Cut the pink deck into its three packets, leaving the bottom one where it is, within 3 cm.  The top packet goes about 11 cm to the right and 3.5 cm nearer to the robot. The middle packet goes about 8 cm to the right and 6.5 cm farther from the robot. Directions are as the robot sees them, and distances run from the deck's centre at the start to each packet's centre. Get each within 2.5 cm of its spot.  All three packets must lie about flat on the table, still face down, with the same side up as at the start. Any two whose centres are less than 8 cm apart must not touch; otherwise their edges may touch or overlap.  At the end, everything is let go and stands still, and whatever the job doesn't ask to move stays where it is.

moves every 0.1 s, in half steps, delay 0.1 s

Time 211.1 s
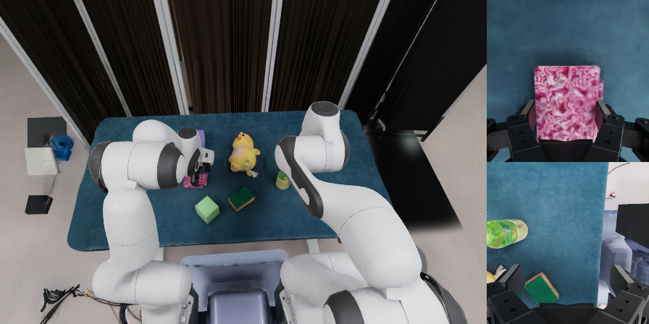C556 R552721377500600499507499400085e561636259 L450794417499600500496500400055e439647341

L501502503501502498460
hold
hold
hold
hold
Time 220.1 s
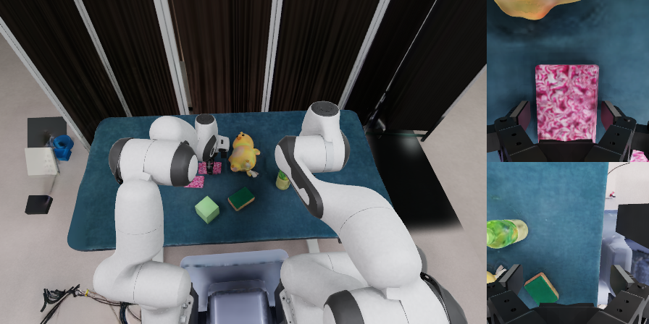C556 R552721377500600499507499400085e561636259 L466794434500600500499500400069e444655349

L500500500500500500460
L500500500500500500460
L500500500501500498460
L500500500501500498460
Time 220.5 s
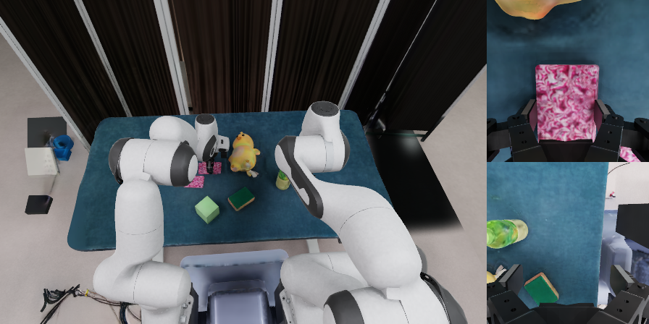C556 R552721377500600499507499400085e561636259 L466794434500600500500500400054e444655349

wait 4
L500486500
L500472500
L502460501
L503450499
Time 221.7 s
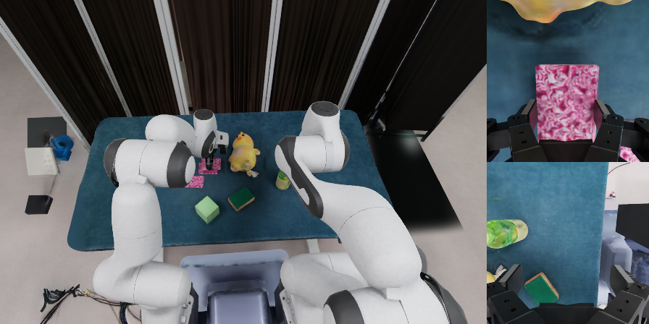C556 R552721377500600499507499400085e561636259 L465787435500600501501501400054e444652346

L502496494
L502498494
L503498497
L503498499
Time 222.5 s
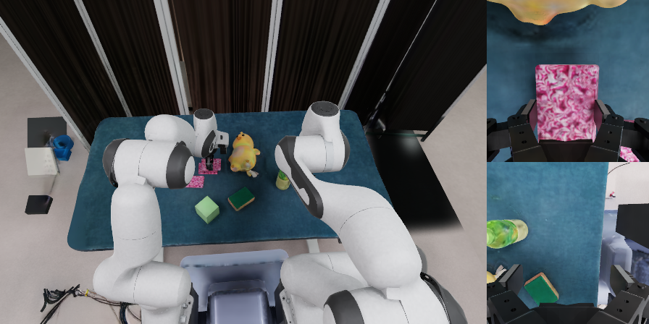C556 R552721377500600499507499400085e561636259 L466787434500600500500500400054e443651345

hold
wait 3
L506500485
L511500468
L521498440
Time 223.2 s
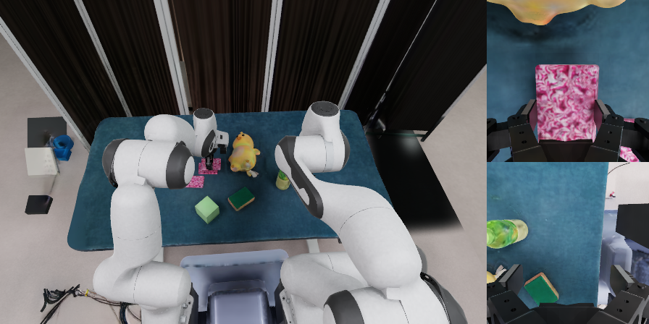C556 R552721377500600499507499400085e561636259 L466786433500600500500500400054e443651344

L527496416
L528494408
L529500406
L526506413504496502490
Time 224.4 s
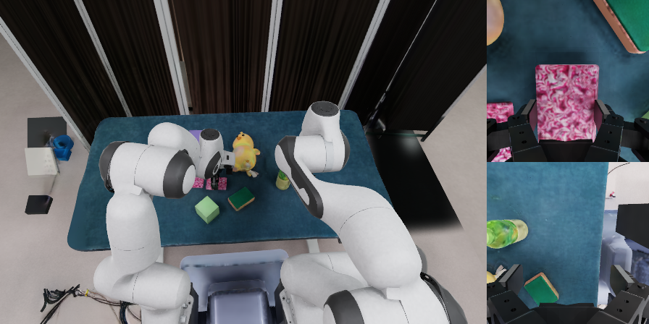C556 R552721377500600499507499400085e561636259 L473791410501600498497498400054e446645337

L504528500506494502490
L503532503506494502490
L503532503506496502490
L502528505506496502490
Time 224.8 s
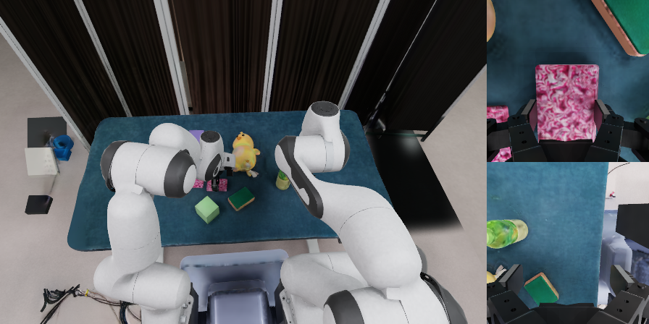C556 R552721377500600499507499400085e561636259 L473792409501600498498498400054e446645338

L502524505506496502490
L502518505505496504490
L501514507505496504490
L501514507505496504490
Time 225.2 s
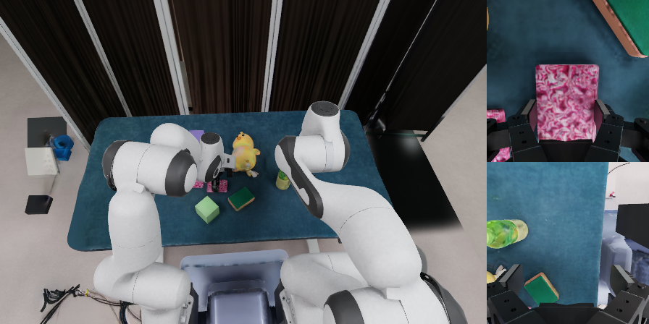C556 R552721377500600499507499400085e561636259 L473794409501600498498498400054e446646339

L501514507505496504490
L499514506
L500510504
L498506504
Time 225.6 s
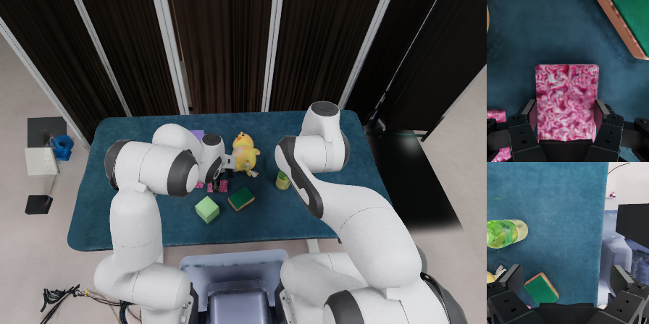C556 R552721377500600499507499400085e561636259 L474795410500600499499499400054e447647339

hold
hold
hold
hold
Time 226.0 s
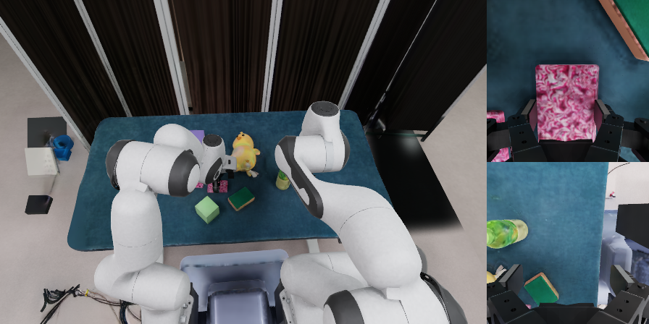C556 R552721377500600499507499400085e561636259 L474796410500600500499500400054e448647339

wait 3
L499500502500500500516
L502500501498500499516
L504500500498500499516
L505500498498500499511
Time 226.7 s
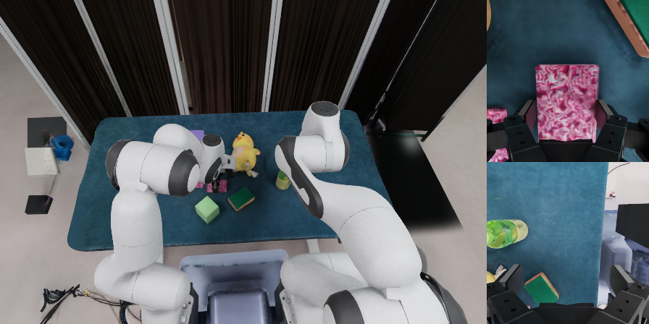C556 R552721377500600499507499400085e561636259 L473796410499600500500500400070e448647340

L503484497
L502468496
L498428499498500499515
L491388501498500499515
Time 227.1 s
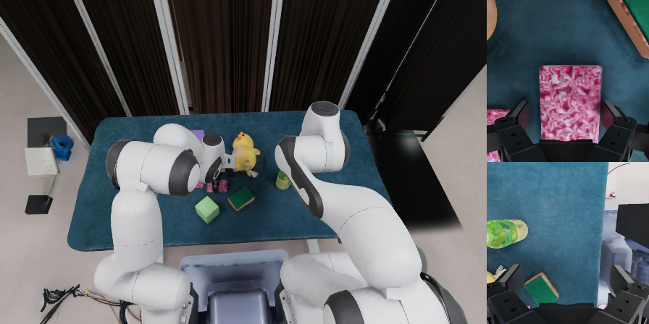C556 R552721377500600499507499400085e561636259 L473795411499600501500501400071e447646339

L476352511498500499513
L463330517
L449342522
L444366524498504495500
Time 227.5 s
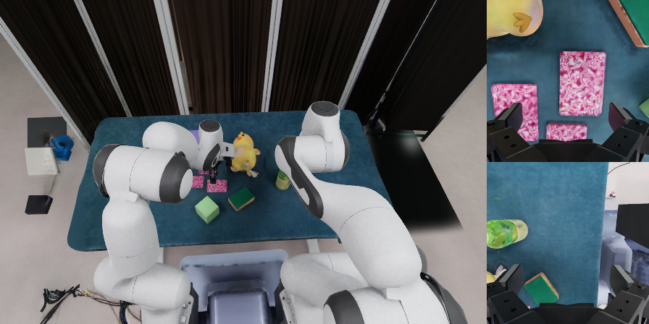C556 R552721377500600499507499400085e561636259 L469775417497600501501501400085e444640330

L454408517496504494500
L467442510496504494500
L486472498494504493500
L500488489494506493500
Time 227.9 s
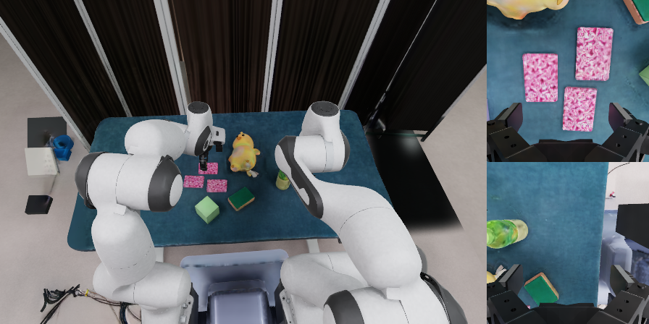C556 R552721377500600499507499400085e561636259 L461763421497600502502502400085e441636324

L506494485494506493500
L508494486495506496500
L508494486495504496500
L508494486495504496500
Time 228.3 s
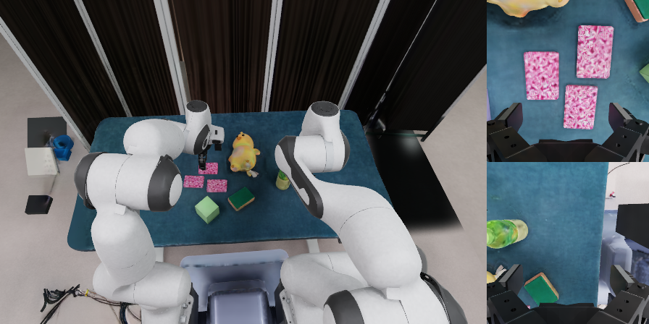C556 R552721377500600499507499400085e561636259 L461763421498600501501501400085e440636324

L507492488496504494500
L506492492
L503492493
L502492496
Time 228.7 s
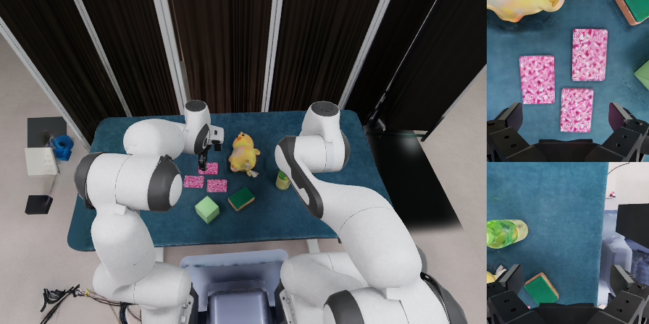C556 R552721377500600499507499400085e561636259 L462763420500600500500500400085e440636324

L500494496
L500496496
hold
L497502497
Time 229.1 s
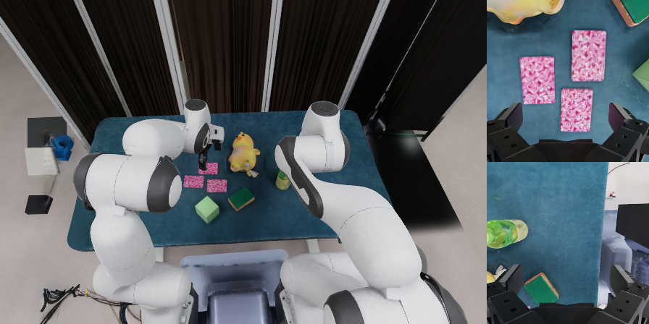C556 R552721377500600499507499400085e561636259 L462762420500600500499500400085e440636323

L497504497
L497504497
L497504497
hold
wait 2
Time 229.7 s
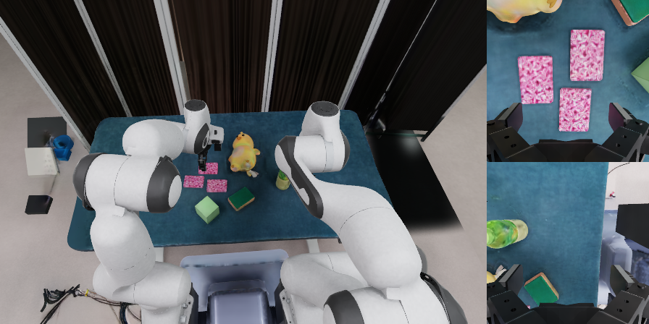C556 R552721377500600499507499400085e561636259 L462762420500600499500499400085e440636323

hold
hold
hold
hold
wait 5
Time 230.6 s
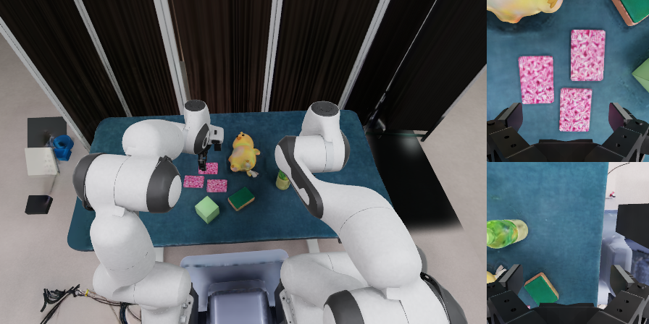C556 R552721377500600499507499400085e561636259 L462762420500600500500500400085e440636323

hold
hold
hold
hold
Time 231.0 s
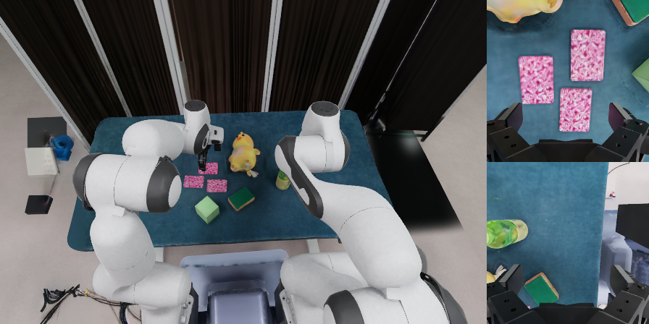C556 R552721377500600499507499400085e561636259 L462762420500600500500500400085e440636323

done
